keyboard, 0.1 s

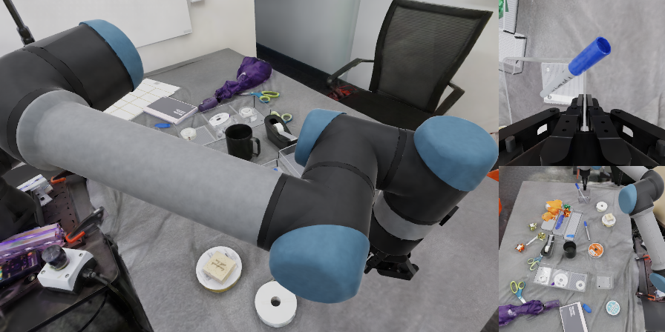R 176 482 257, -9 99 9, 63 13 -76, 3. Camera 604, -4 68 74, 100 6 0

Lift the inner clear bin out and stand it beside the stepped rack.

> f10 x3
